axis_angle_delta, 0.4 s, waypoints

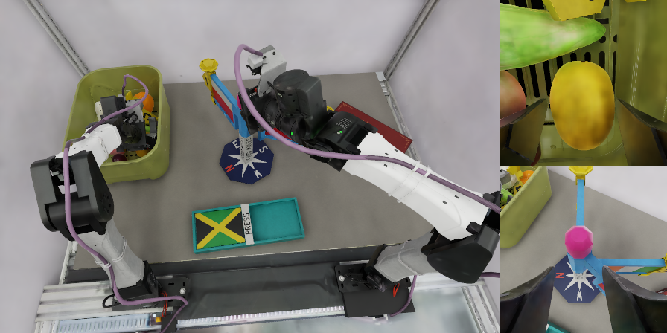R 366 -4 329, 81 45 -37, 49 -87 0, 58. L 459 362 48, 52 0 -85, 2 -100 1, 81. Camera -33 32 816, 45 -3 -89, -7 -100 -1

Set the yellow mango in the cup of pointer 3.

right position: -0.1 0.1 0.1; gripper: 5.8
left position: 0.7 -0.1 0.3; rotation: 0.41 -0.91 -0.10 1.0; gripper: 8.2
